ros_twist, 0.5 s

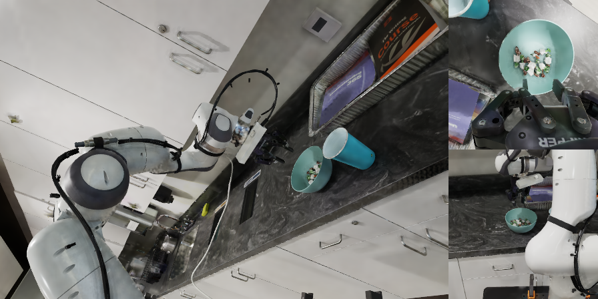R 640 129 144, 0 0 -100, -53 85 0, 48. Camera 73 -539 541, 57 80 -21, 24 -40 -88

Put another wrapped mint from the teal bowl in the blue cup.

twist: {linear: {x: -0.025, y: -0.013, z: -0.030}, angular: {x: 0.01, y: 0.00, z: -0.67}}
gripper: {position: 0.034}
